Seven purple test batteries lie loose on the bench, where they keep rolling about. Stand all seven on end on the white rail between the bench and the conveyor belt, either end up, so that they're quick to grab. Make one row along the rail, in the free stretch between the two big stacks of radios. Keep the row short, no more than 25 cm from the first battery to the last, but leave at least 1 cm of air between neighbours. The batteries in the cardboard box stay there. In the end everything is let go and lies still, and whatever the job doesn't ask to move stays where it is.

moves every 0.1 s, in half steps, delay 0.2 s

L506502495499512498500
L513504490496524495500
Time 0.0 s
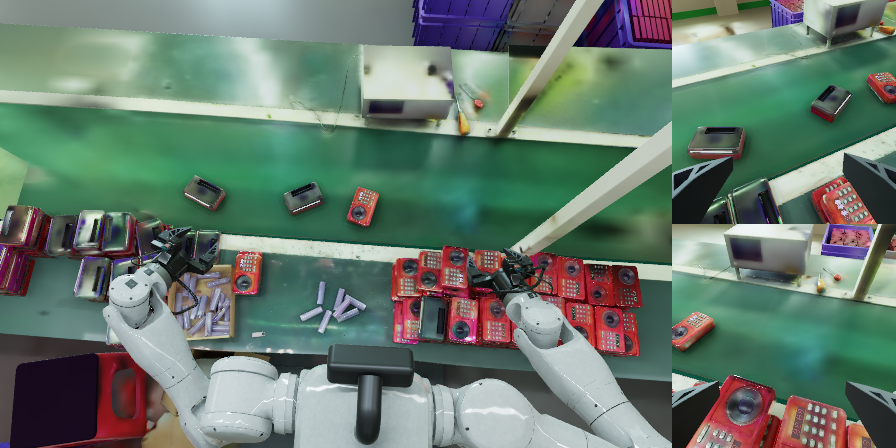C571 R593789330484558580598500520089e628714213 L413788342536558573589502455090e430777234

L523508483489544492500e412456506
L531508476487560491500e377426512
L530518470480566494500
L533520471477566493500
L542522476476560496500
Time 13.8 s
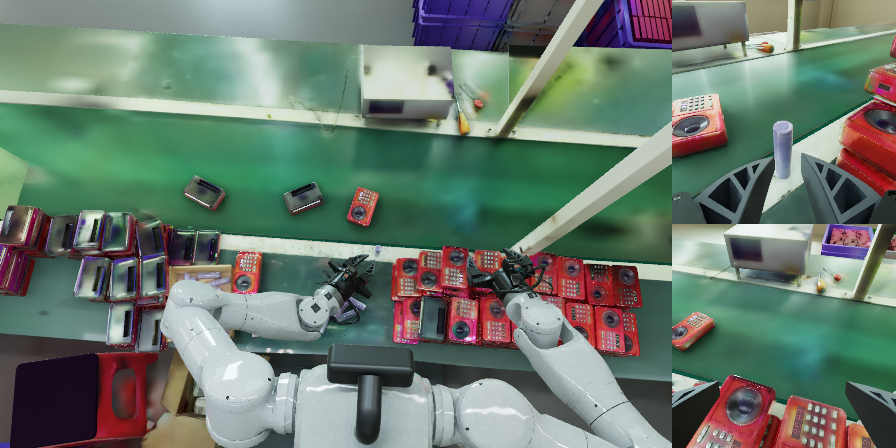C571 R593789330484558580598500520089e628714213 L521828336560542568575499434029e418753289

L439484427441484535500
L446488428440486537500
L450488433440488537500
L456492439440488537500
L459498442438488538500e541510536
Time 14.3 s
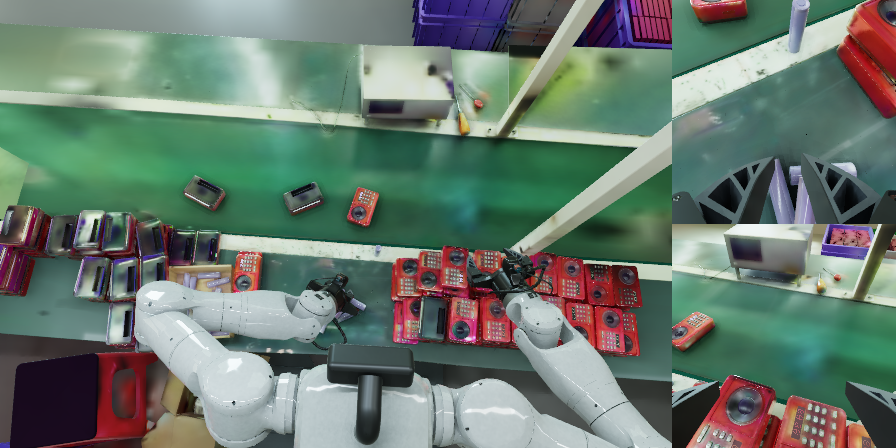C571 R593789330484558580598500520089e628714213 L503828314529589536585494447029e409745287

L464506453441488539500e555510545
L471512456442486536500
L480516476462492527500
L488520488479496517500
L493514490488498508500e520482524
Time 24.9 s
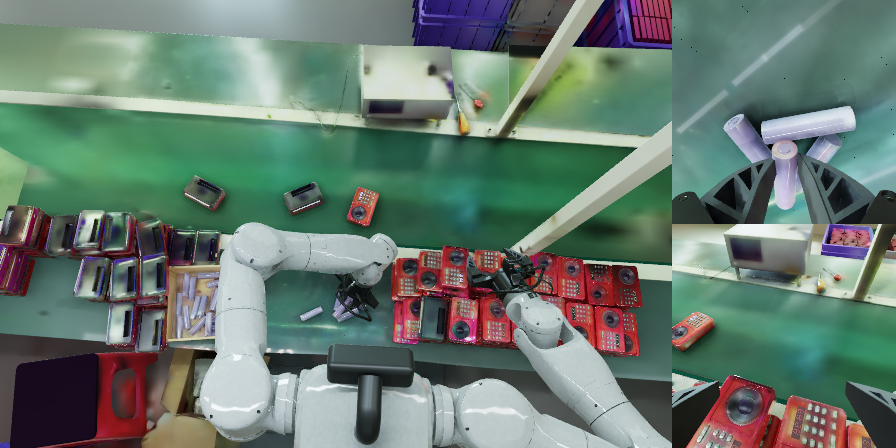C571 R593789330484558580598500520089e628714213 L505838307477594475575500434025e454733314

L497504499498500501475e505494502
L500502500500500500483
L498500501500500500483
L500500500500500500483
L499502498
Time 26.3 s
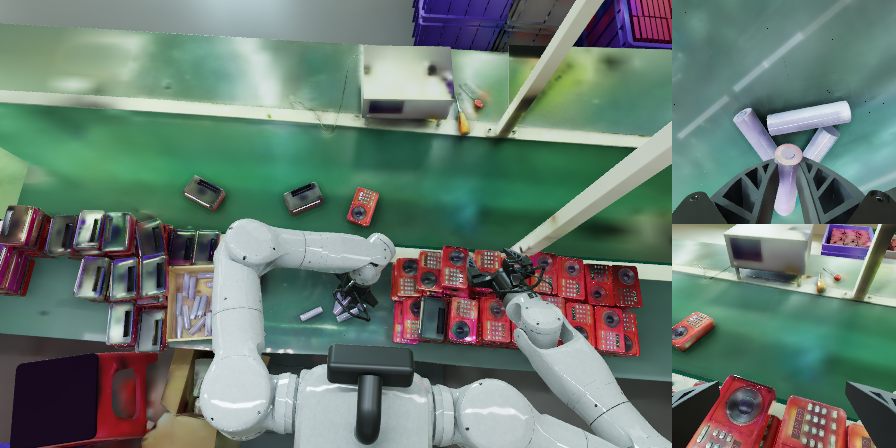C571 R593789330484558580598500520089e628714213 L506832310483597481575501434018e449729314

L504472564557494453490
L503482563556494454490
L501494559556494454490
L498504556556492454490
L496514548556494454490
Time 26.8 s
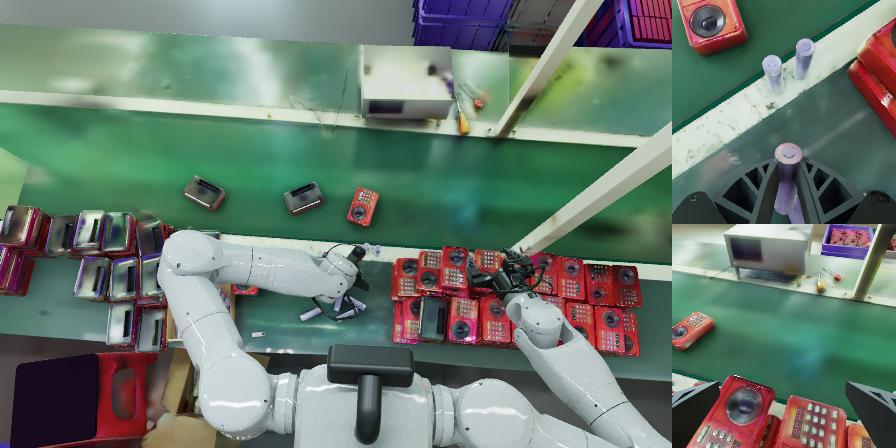C571 R593789330484558580598500520089e628714213 L510822331524590535579502439018e424728307

L495522545554494455490e472576445
L491546542543494464490e499584456
L493564541535494470490
L501554526519498484490
L503548505
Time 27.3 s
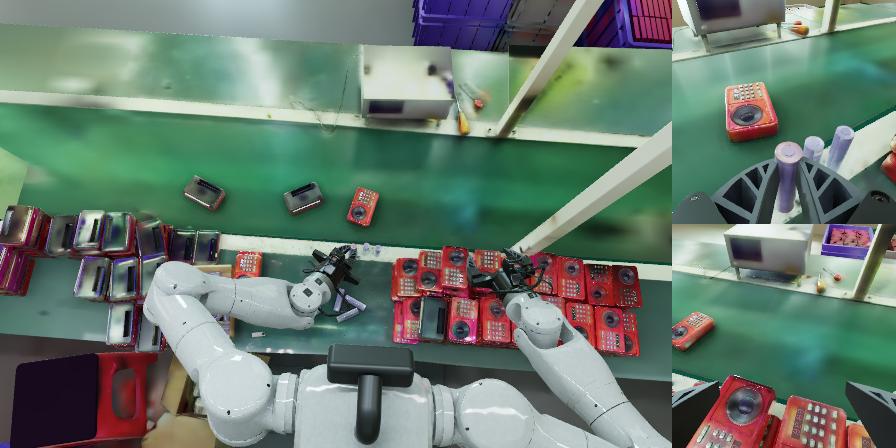C571 R593789330484558580598500520089e628714213 L511824346551546573583498444018e415742295

L504522505
L502510504
L499510498
L496510497
L496510497
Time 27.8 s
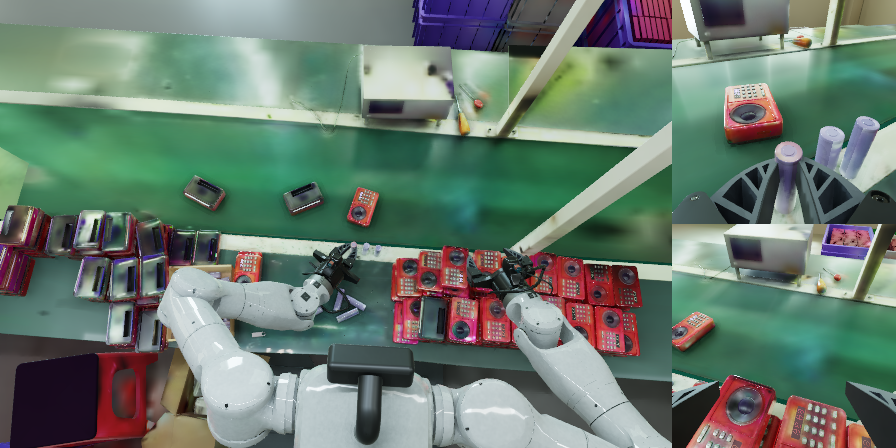C571 R593789330484558580598500520089e628714213 L511831349553539575583497444018e420749294

L496508497
L496508497
L496508497
L496508497
L496508497
L496508497497498504514
L496508497497498504514
L498506496499500503511
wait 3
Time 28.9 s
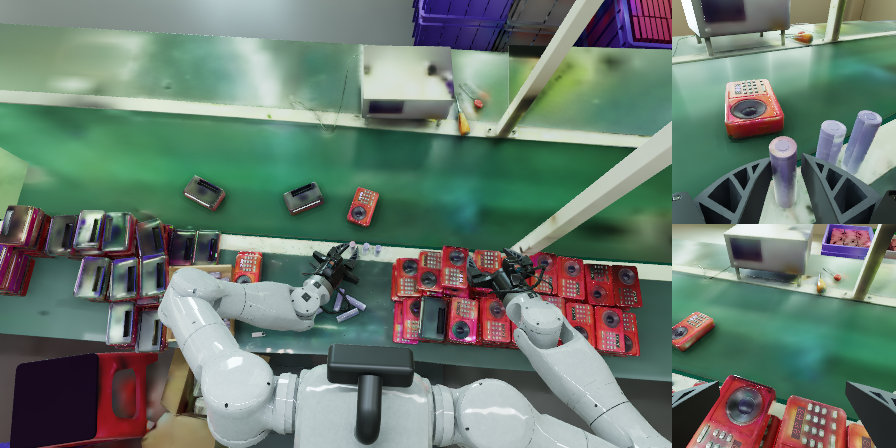C571 R593789330484558580598500520089e628714213 L511832349552541575583498444030e420749294

hold
L493494490
L489486481
L479476457489492496500
L474466437480484494500
L480474434458466491500
L485484445440452486500e477504475
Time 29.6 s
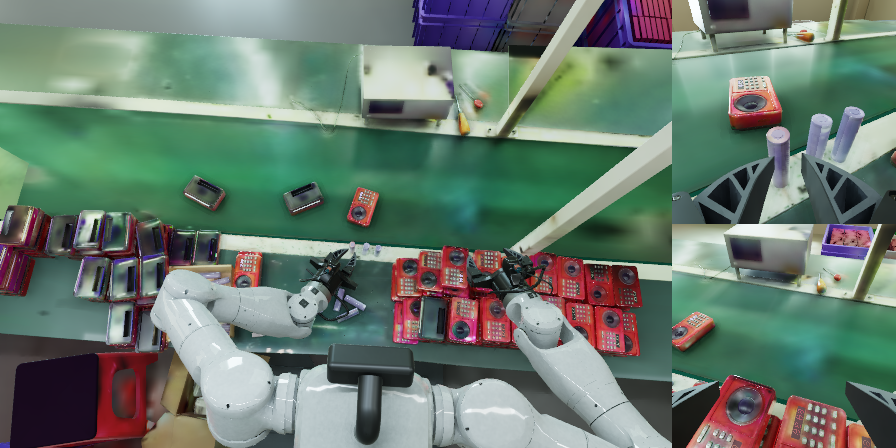C571 R593789330484558580598500520089e628714213 L508829342549544575585494448030e417748292

L500482453439450483500e490514478
L498492454437448483500
L504494456437448483500
L508492461437448483500
L507496463437448483500
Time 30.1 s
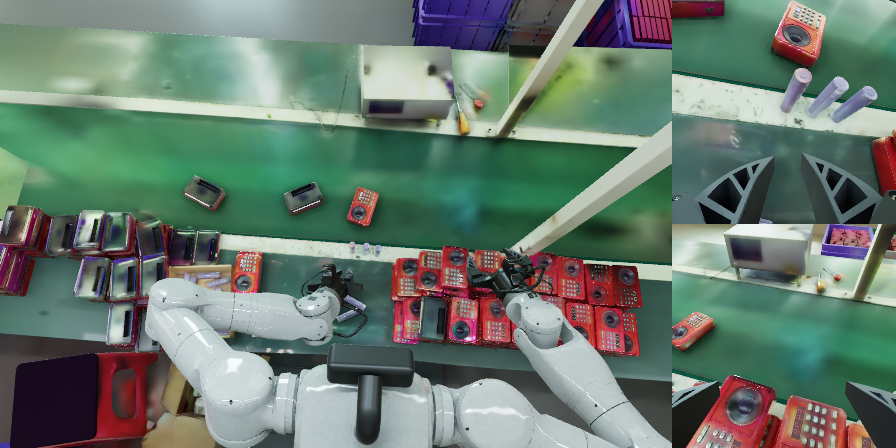C571 R593789330484558580598500520089e628714213 L504827327525578557595469500030e413748288

L507498468439448483500e510526489
L505504473438448485500e510530484
L504510471436446486500
L505512478439448484500
L503514479440450486500
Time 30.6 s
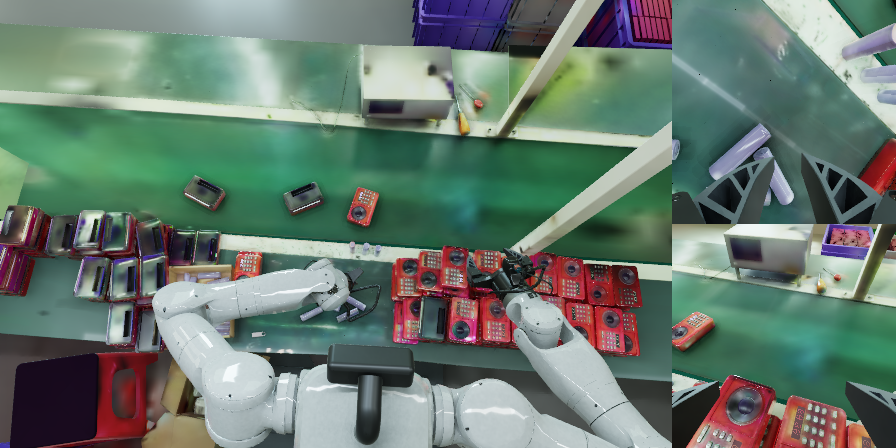C571 R593789330484558580598500520089e628714213 L505828316520597513576476561030e416753287

L500518487458464491500
L502520495475478494500
L503512496488490497500
hold
hold
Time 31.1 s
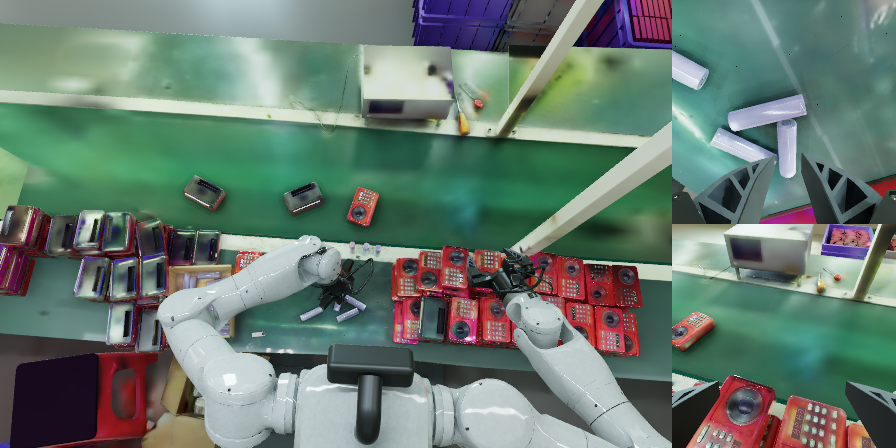C571 R593789330484558580598500520089e628714213 L506832311529594483551500586030e419758284

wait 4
L502508499
L505518497
L507532492
L510542489
L510540489e517528481
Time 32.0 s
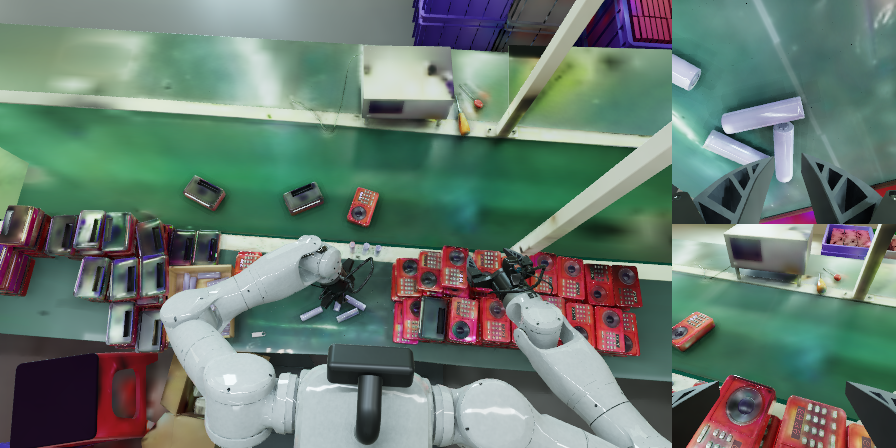C571 R593789330484558580598500520089e628714213 L507834312530594483550500587030e420759284

L508534489e517528481
L508522489
L505514496
L502506499502498499470
L500504500500500500470
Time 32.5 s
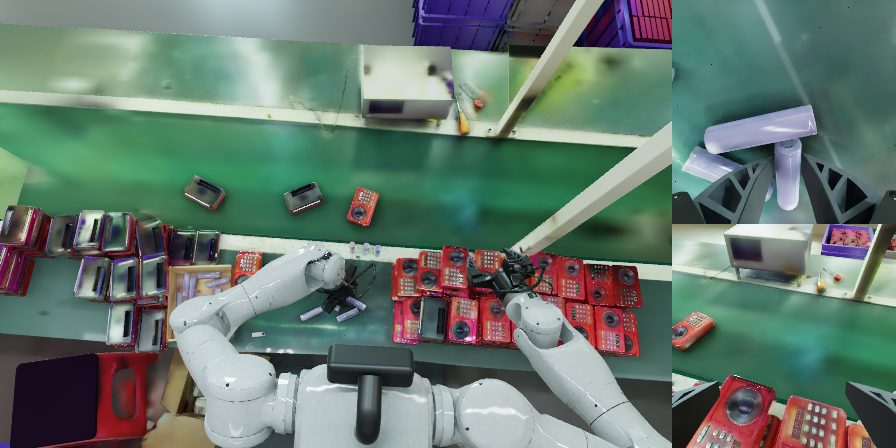C571 R593789330484558580598500520089e628714213 L509842310530594482550501586030e423764281

L499502498501500502483
L498502501501500502483
L498502501500500500483
hold
hold
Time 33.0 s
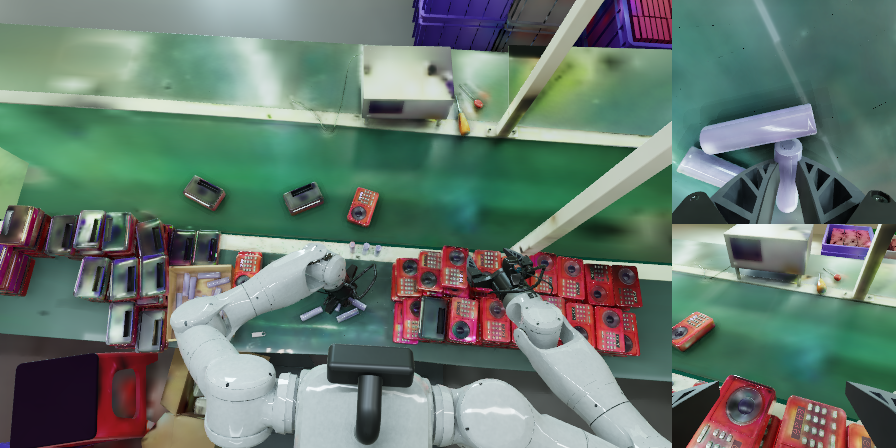C571 R593789330484558580598500520089e628714213 L509842310530594483550500587017e423764281

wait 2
L499482503
L497464504
L496438529522516505490
L491424551544532508490
L493436554559546512490
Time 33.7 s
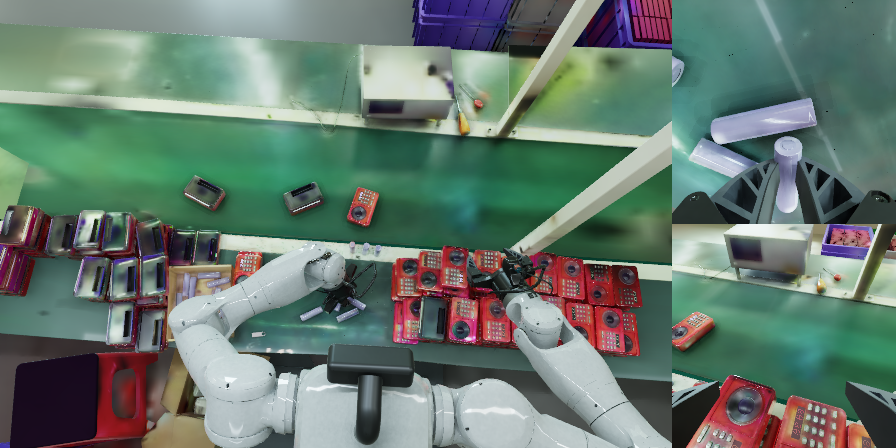C571 R593789330484558580598500520089e628714213 L508838311528595484551499586017e422762282

L489458552565550516490
L491470546567552515490
L489474547568554517490
L487482544566554517490
L490486545565552516490
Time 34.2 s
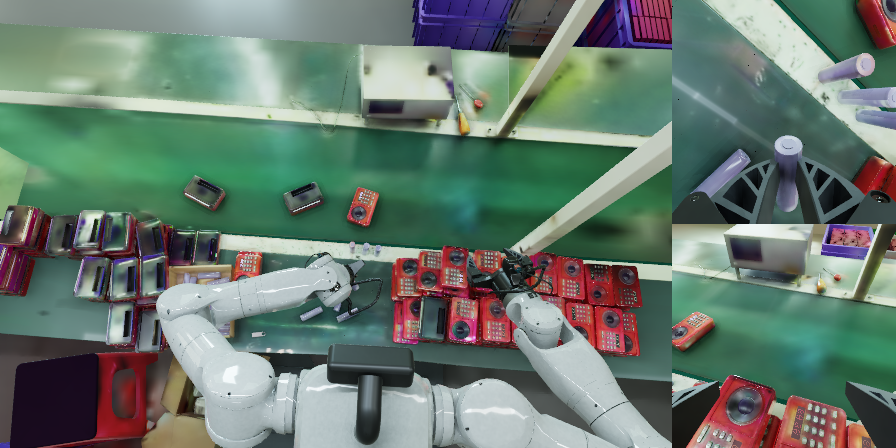C571 R593789330484558580598500520089e628714213 L506827326519593530582468547017e417754287

L487494544566550517490
L487500542566552517490
L485508538566552517490e472498469
L482512537567548519490e478504468
L480534532560544518490
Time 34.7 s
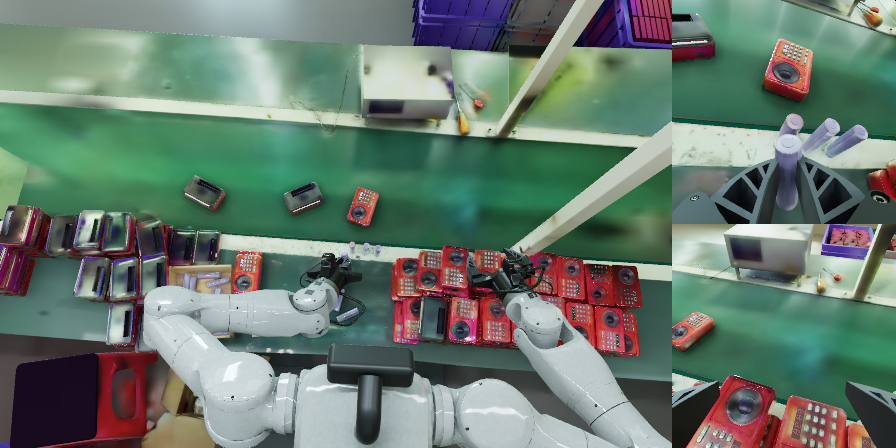C571 R593789330484558580598500520089e628714213 L505822339533563571594472480017e411750284

L481544540554544516490
L484546532530524512490
L491546518507504506490
L507524501
L504514498e505514491
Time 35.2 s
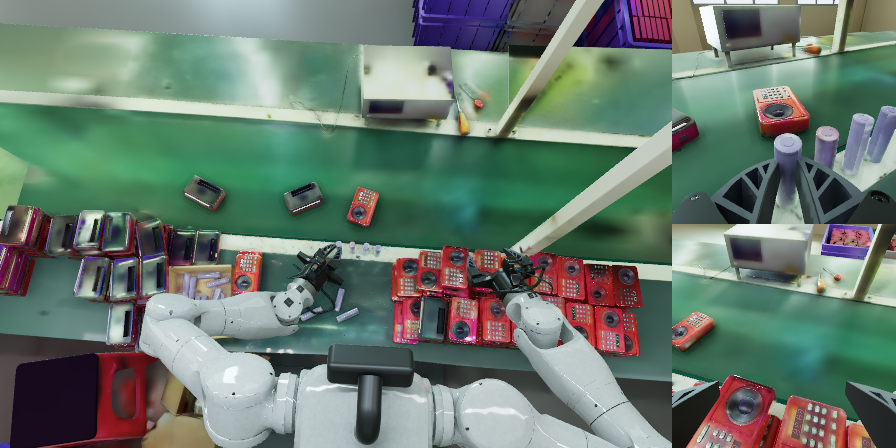C571 R593789330484558580598500520089e628714213 L501830349552534578583501445017e410752281

L504504498e500508491
hold
hold
hold
hold
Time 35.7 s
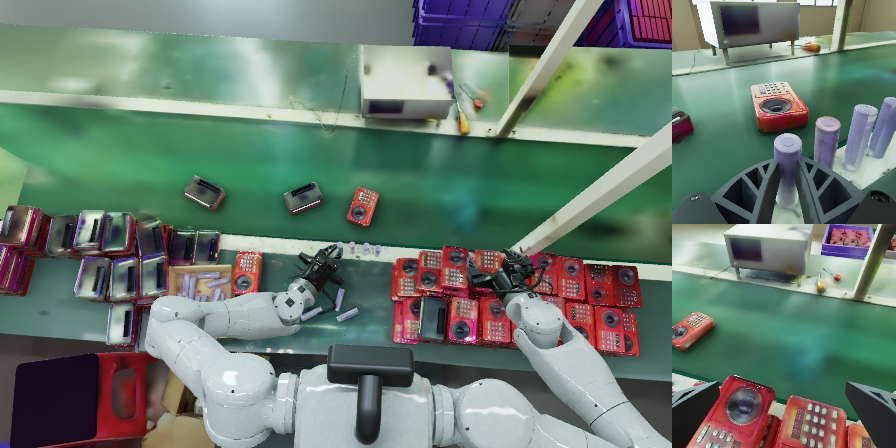C571 R593789330484558580598500520089e628714213 L501832349552534578583500444017e412754281

hold
hold
hold
L501502497500500500514
L501502497500500500514
L501502497500500500511
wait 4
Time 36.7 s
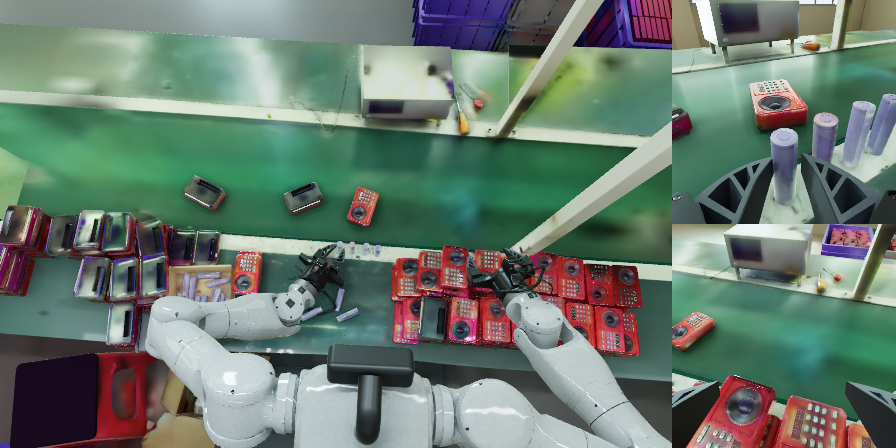C571 R593789330484558580598500520089e628714213 L501833348552534578583500444030e411754280

L495490494
L490484485
L485476459489498505500
L482468438480496509500
L491470438458494518500
L494482445438490527500
L509470463437488526500e499482516
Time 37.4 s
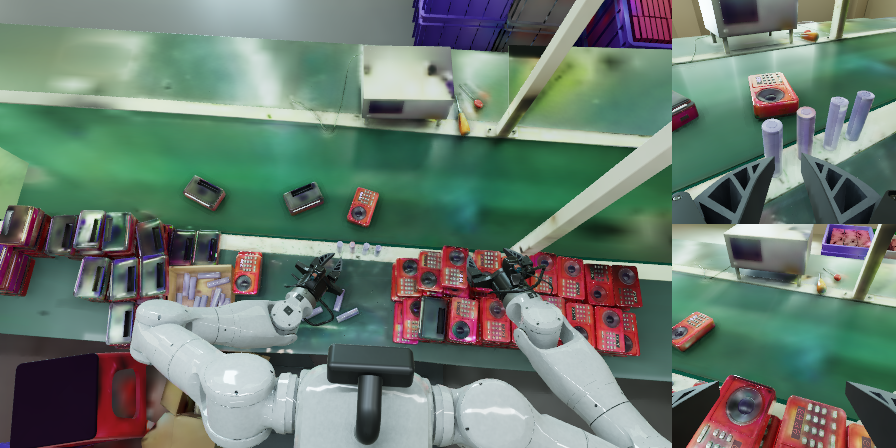C571 R593789330484558580598500520089e628714213 L498830338548548574584499446030e406750279

L513474467438488527500e524506531
L520482468437488526500
L526486470437490526500
L524492480438488527500
L525496482436488528500
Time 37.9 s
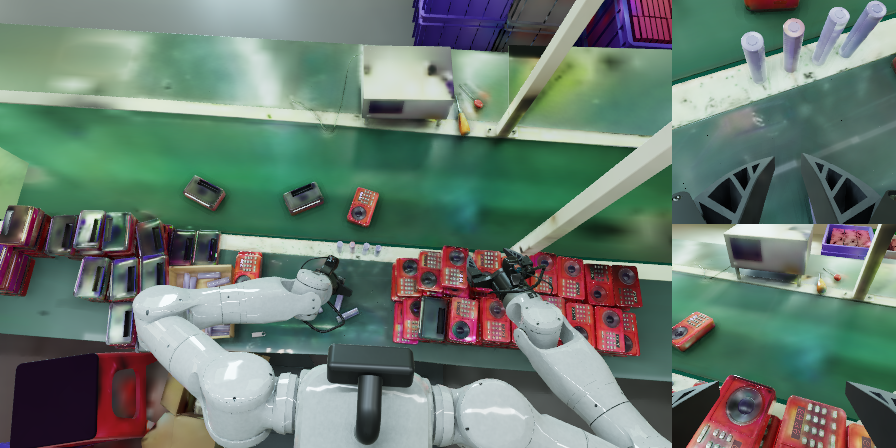C571 R593789330484558580598500520089e628714213 L497829324520593531591494459030e410747286

L524500486439490529500
L523504492440490528500
L517512494458492520500
L513516500477494511500e559474536
L505510497489498505500e527474525
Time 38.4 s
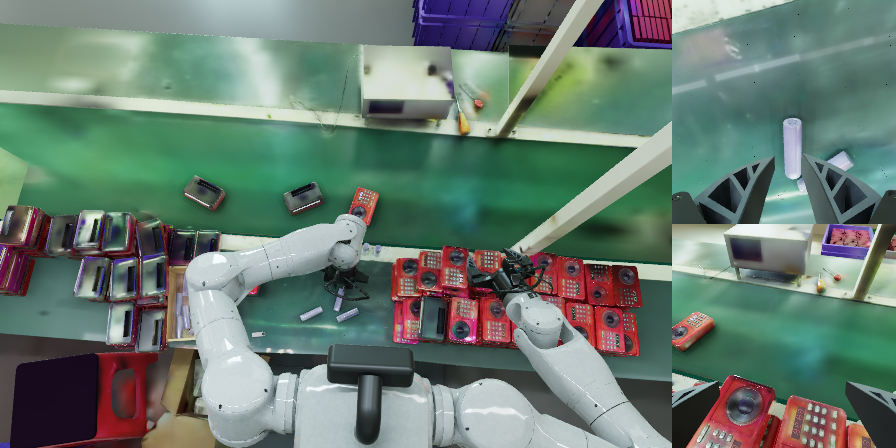C571 R593789330484558580598500520089e628714213 L501830317493596474596499471030e434748303

L498500510
L502498504
hold
hold
L501508497
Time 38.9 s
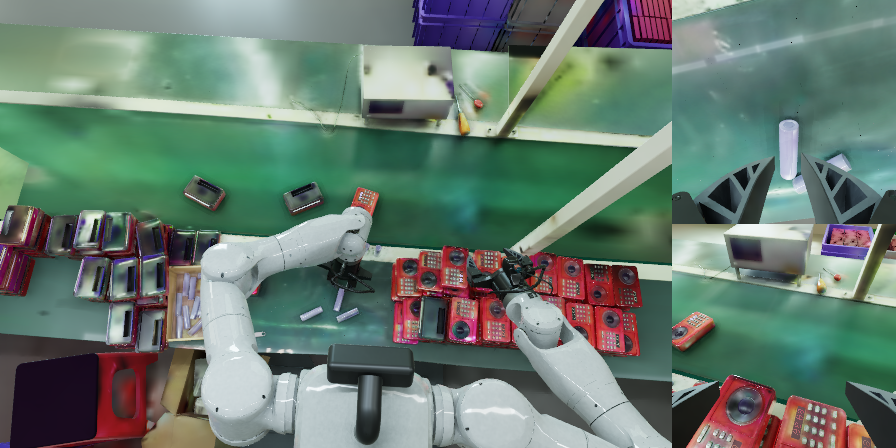C571 R593789330484558580598500520089e628714213 L501832317490594467596501473030e440745307

L499518494
L498532486
L498542481e508492507
L498538481e510486511
L491528495
L496518497
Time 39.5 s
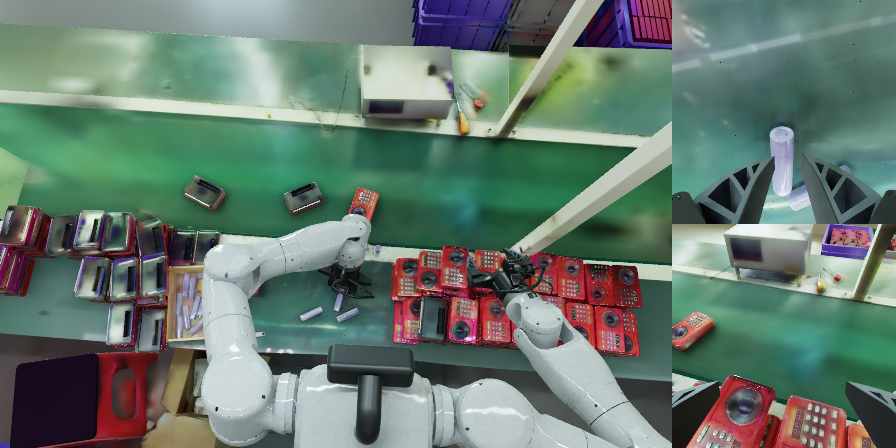C571 R593789330484558580598500520089e628714213 L502839314491594467596500473030e441746307

L498514492
L500506496497500499470e504492505
L501502497498500501470e503490507
L500498504503500501483
L500500500502500499483
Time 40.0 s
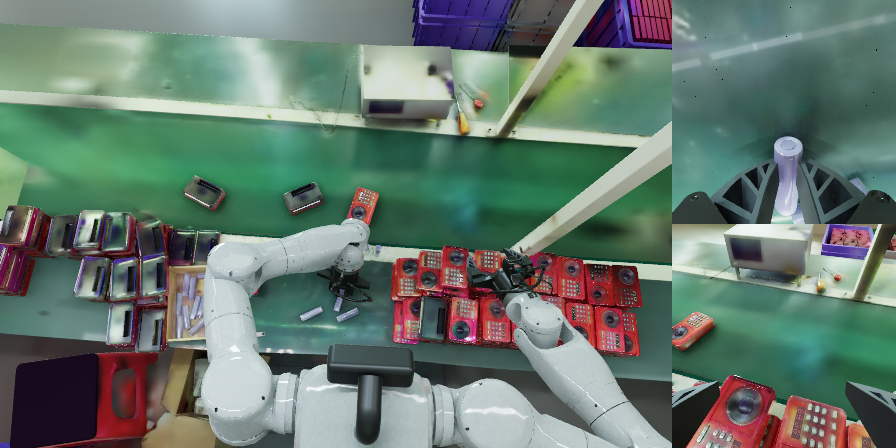C571 R593789330484558580598500520089e628714213 L501843313491594467596500473018e442745307

L497500499499500498483
hold
hold
hold
hold
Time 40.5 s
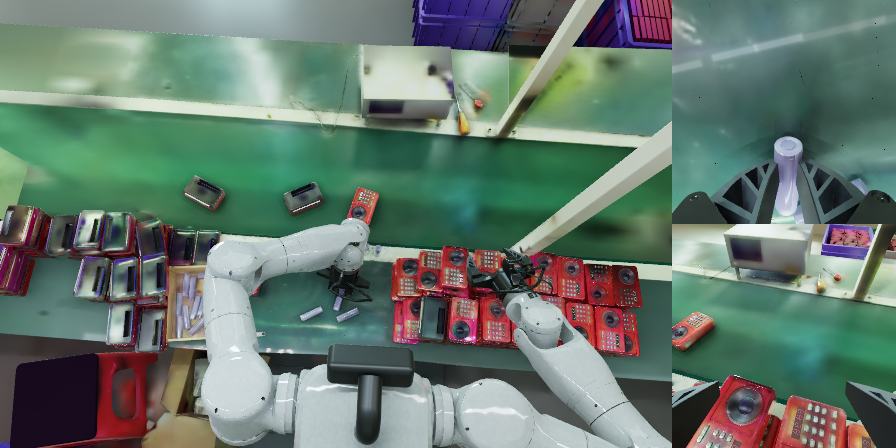C571 R593789330484558580598500520089e628714213 L501843313491594467596500473018e441744308

L501484502
L500466504
L494440529521504492490
L486424551539508484490
L484434559556510473490
L483454561569512467490e387470452
L478470552569514467490e391486434
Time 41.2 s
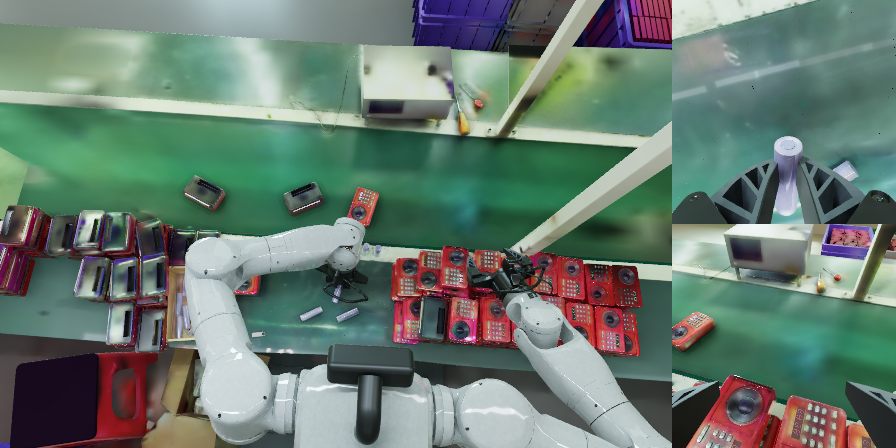C571 R593789330484558580598500520089e628714213 L500831320498599486595497469018e431738306

L475480550569512467490
L474492543567512468490
L471502538566512471490
L472512533566512471490
L473520531566512471490
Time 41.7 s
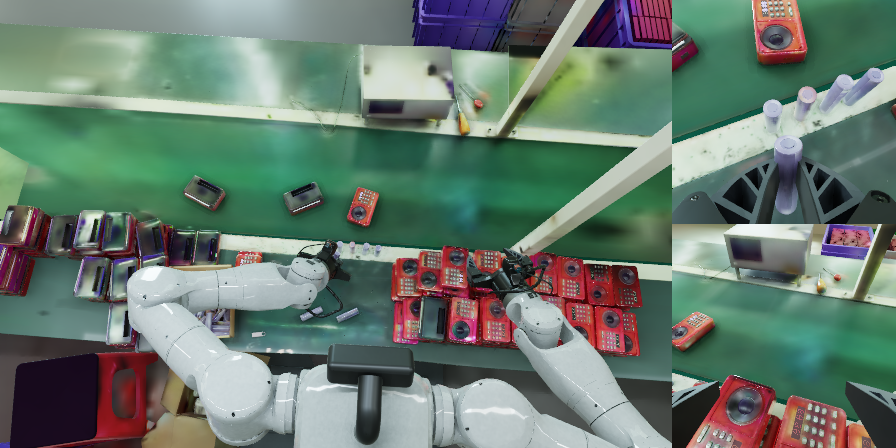C571 R593789330484558580598500520089e628714213 L498822338531581550589494454017e407736290

L470542530555510476490e504556461
L475560532546510480490e526572475
L484560518523504489490
L494556501
L504524500
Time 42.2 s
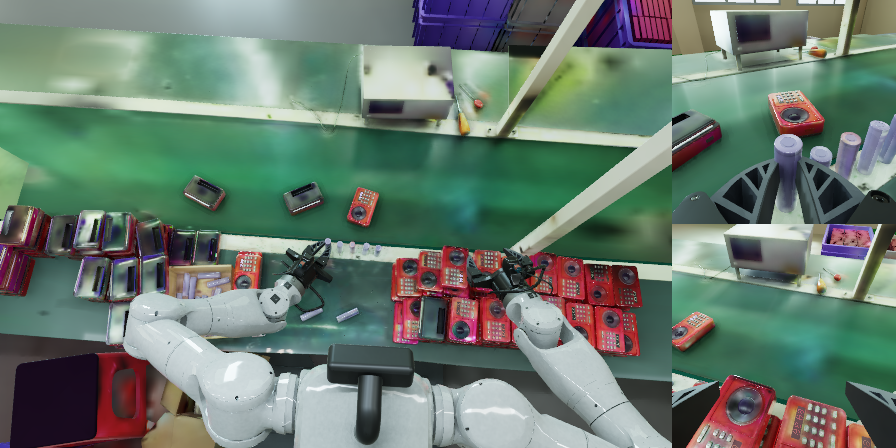C571 R593789330484558580598500520089e628714213 L492827349552535578583500445017e405746280

L503512501
L503504501
hold
hold
hold
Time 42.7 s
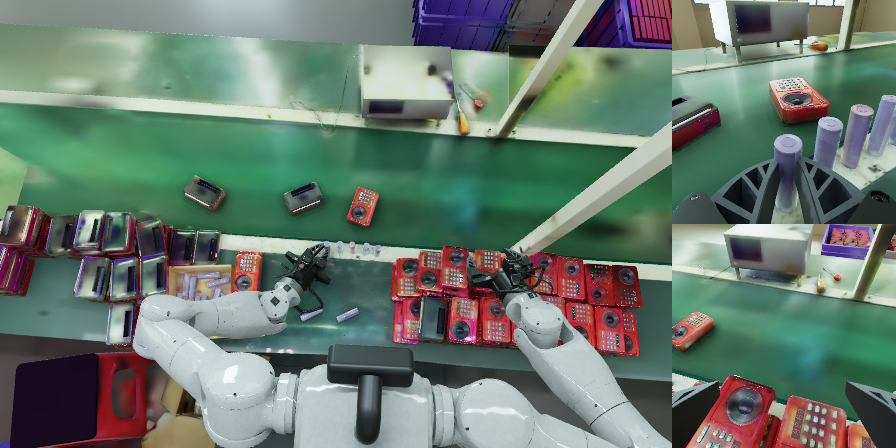C571 R593789330484558580598500520089e628714213 L492832350552534578583500444017e408750280

L502500499500500500514
L502500499500500500514
L500500500500500500511
hold
hold
hold
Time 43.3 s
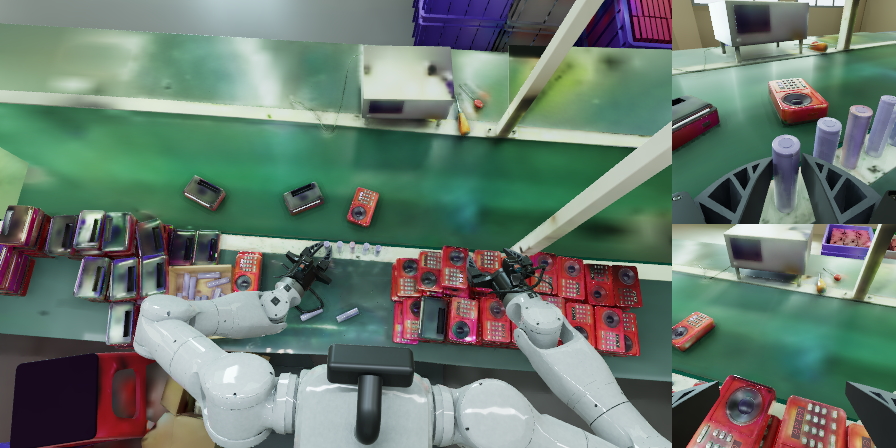C571 R593789330484558580598500520089e628714213 L492832350553534578583500444030e407750280

hold
L495494489
L491486480
L494478450494502507500
L502472424491504513500
L517472414474512530500
L524482416458520547500
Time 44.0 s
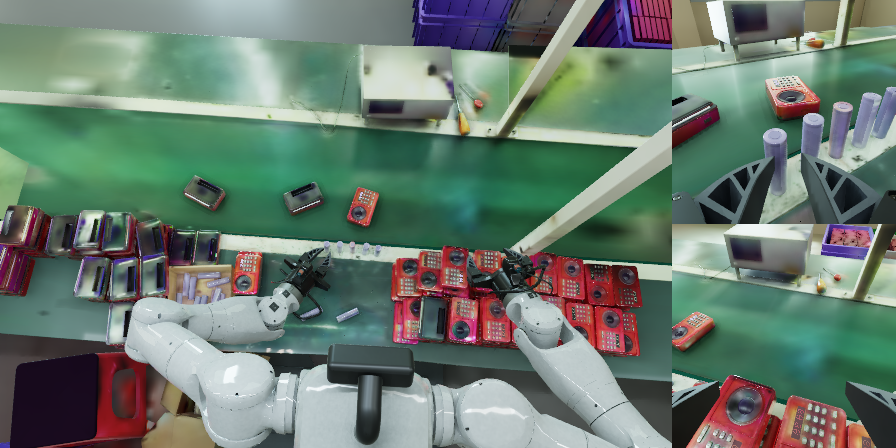C571 R593789330484558580598500520089e628714213 L492829342552538577583501444030e404747279

L535472430457522549500e493470512
L540478439460522550500e522500536
L551482438457522549500
L558484439457524549500
L561488447457524549500
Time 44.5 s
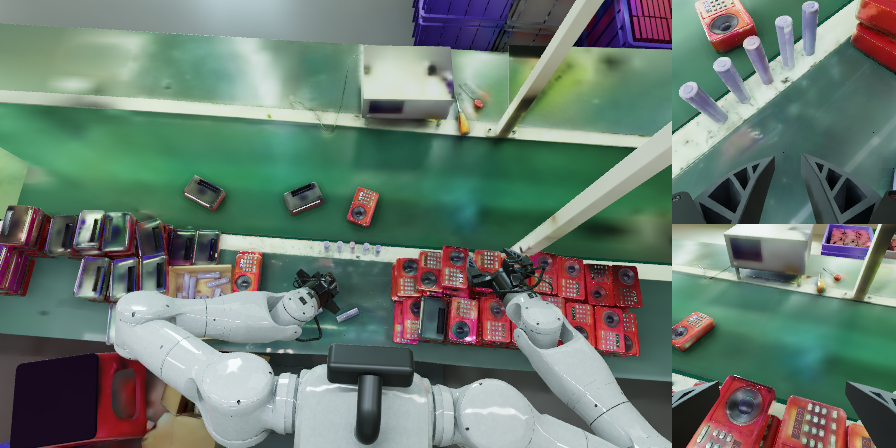C571 R593789330484558580598500520089e628714213 L496829320533584544568511428030e404740282

L558496450456524552500
L555502456456526552500e673478613
L551506458453526555500e695446607
L534508484471520542500e660444570
L525512501488514526500
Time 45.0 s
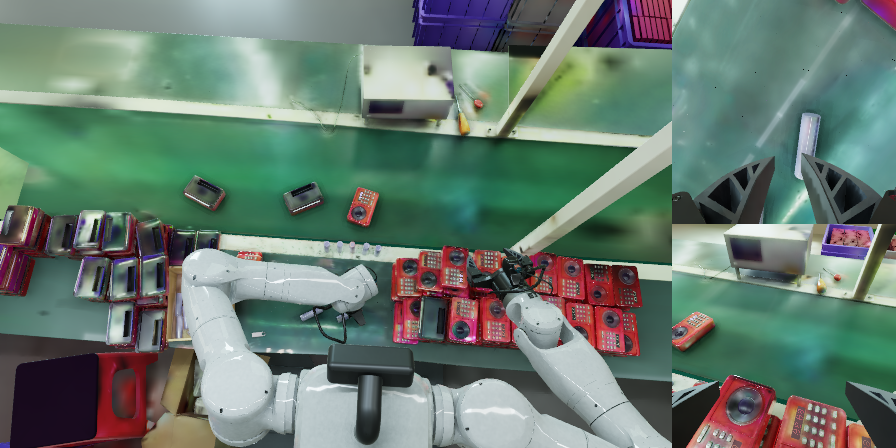C571 R593789330484558580598500520089e628714213 L506830303493600498549502413030e433744304

L507510501494506512500
L502502508
L497500504e506490504
hold
L498500505
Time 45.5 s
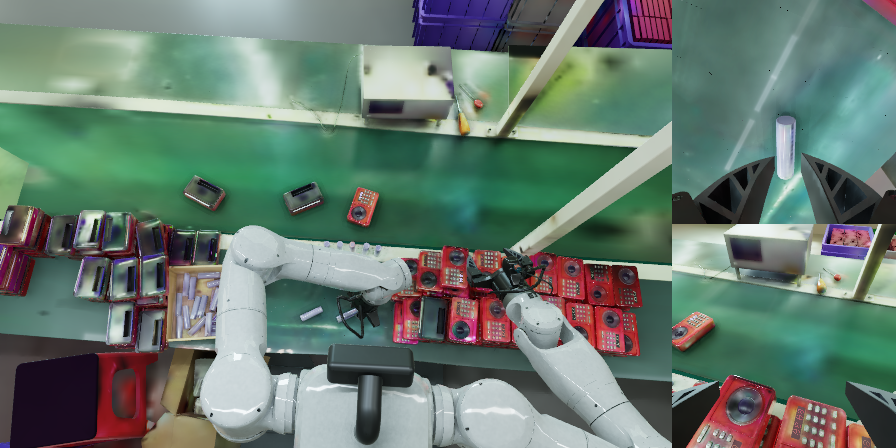C571 R593789330484558580598500520089e628714213 L510832301477597489542499409030e454736313

hold
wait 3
L497508499
L496518497
L491534491e511502499
L489544490498502501500e513500500
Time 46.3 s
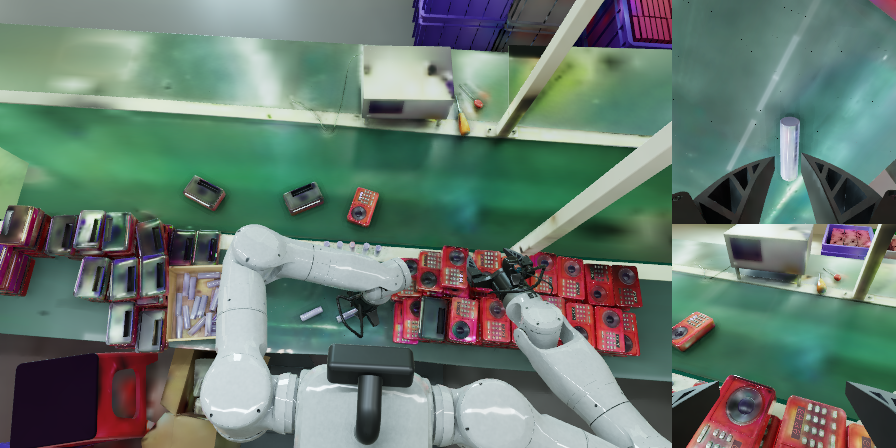C571 R593789330484558580598500520089e628714213 L510833302477597490541500409030e455735314

L488536499
L493530494
L495522489e515492504
L496516491e521478508
L497504508503502501470
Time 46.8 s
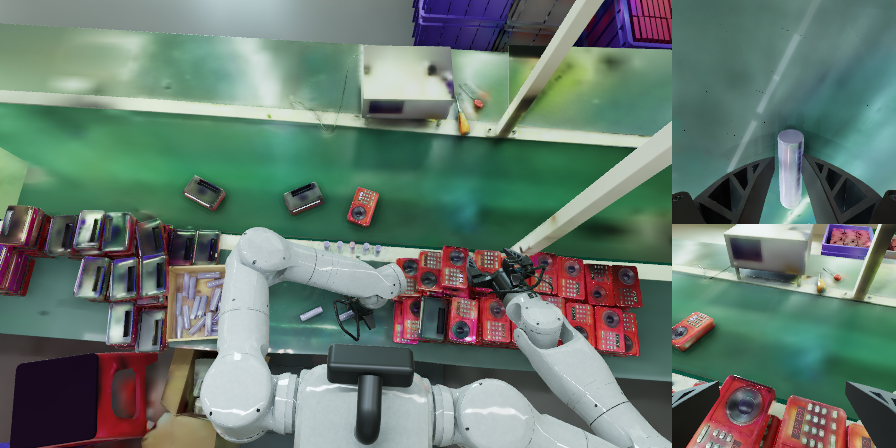C571 R593789330484558580598500520089e628714213 L508842300477597489541500409030e456737313

L498500505503500501470
L500500500500500500484
L500500500500500500483
L500500500500500500483
hold
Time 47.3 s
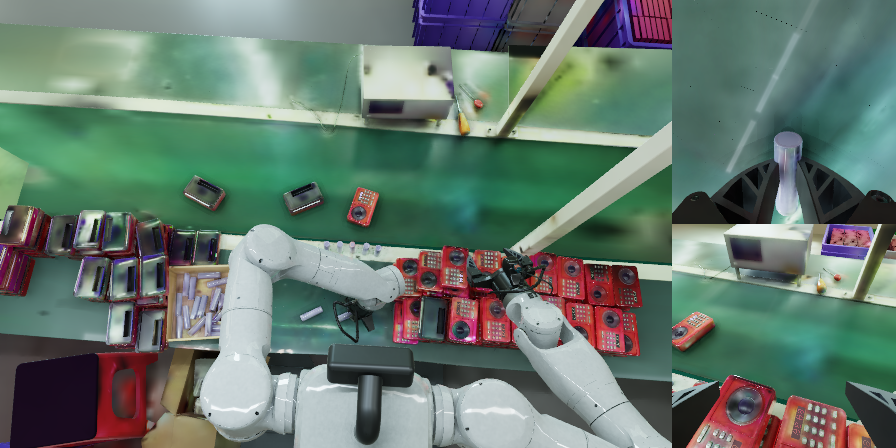C571 R593789330484558580598500520089e628714213 L508843300476597490541500409017e458733314

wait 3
L499484503
L497466504
L485444534512494488490e461430516
L475430559526486476490e422412513
L459440577542480467490
L460456574548474457490
L453472564547472455490
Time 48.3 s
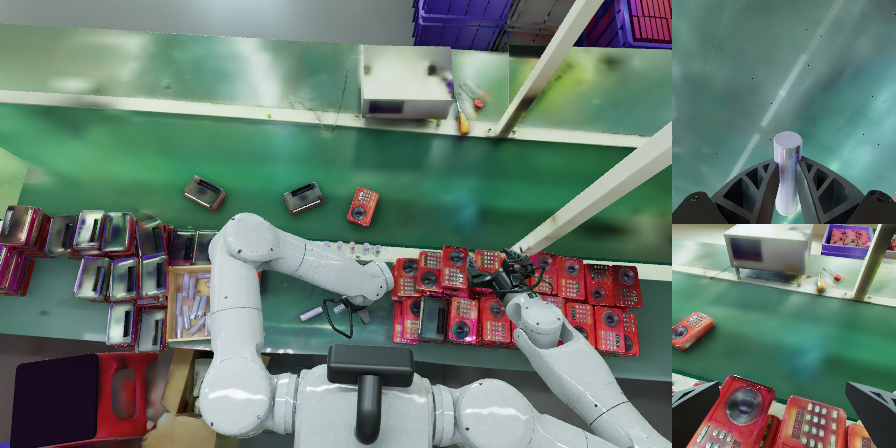C571 R593789330484558580598500520089e628714213 L506832308489599502547507412017e448723315

L451478565549470455490
L449488560547470454490
L450496557546472456490
L449504555546472456490e426556429
L450510553546470456490e449570434
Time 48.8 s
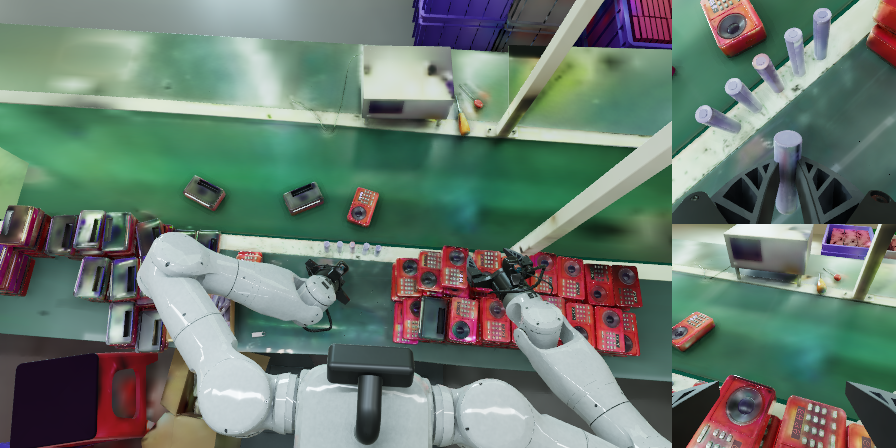C571 R593789330484558580598500520089e628714213 L497824328525583550573518434017e418724304

L448522549545468454490
L455526546547470455490
L461542543539478466490
L469556541529484473490
L479550530514492487490e523562474
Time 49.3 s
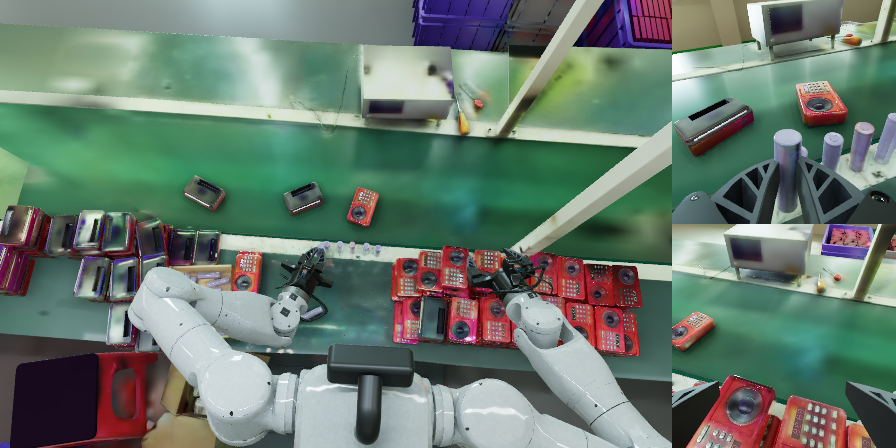C571 R593789330484558580598500520089e628714213 L486824345533537587593505462017e410740292

L493544508e507540472
L494524501
L495514498
L502504499
hold
